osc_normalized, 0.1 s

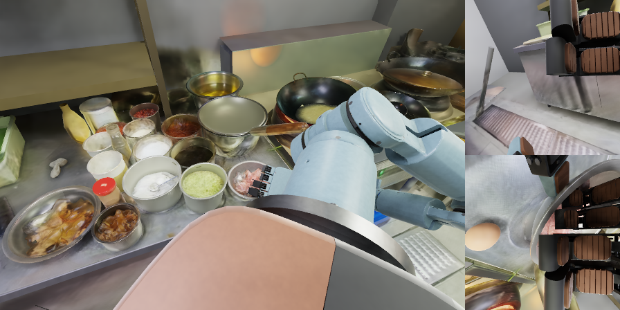R 149 -491 77, 29 -47 -83, -91 12 -39, 4, tips -73 -84 96, -70 -101 105, -42 -97 92, -14 -81 60, 6 -92 53. L 371 369 -32, 82 35 -46, 34 -93 -9, 147, tips -81 47 121, -118 210 87, -92 222 82, -12 82 61, 8 91 52. Base. Head -62 43. Camera 26 -53 674, 34 -64 -69, -88 -47 0

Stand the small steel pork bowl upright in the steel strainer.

[0.002, 0.000, 0.006, 0.000, 0.000, 0.000, 1.00, 0.000, 0.000, 0.000, 0.000, 0.000, 0.000, 0.000, 0.000, 0.000, 0.000, 0.000, 0.000, 0.000, 0.000, 0.000, 0.000, 0.000, 0.000, 0.000, 0.000, 0.000, -1.00, 0.000, 0.000, 0.000, 0.000, 0.000, 0.000, 0.000, 0.000, 0.000, 0.000, 0.000, 0.000, 0.000, 0.000, 0.000, 0.000, 0.000, 0.000, 0.000, 0.000]
